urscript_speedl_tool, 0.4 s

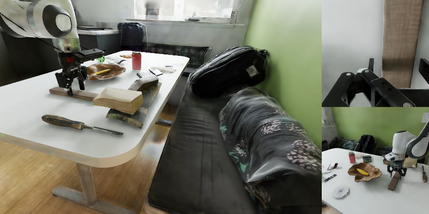R -351 283 634, 0 100 0, -27 0 -96, 70. Camera 302, 3 47 88, 100 -6 0

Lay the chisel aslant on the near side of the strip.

speedl(in_tool([0.047, 0.066, -0.149, 0.01, -0.11, -0.03]), a=5)
rq_move(87)
